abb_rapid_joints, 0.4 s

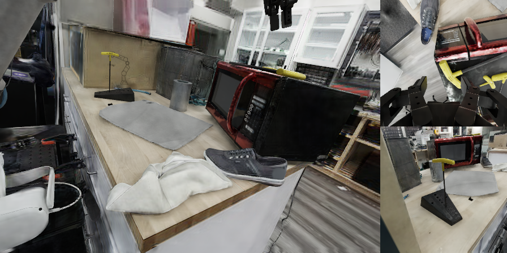R joints -210 -58 35 -91 -92 -175, 737 -284 414, 33 -24 -91, 58 82 0, 56. Camera 240 -592 301, 61 70 -37, 79 -58 18
MoveAbsJ [-210.1,-57.7,35.2,-91.3,-92.4,-175.4], vmax, fine, tool0;
g_MoveTo 56.1;

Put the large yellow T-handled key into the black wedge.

MoveAbsJ [-213.3,-49.7,31.4,-95.4,-82.1,-197.6], vmax, fine, tool0;
g_MoveTo 56.3;
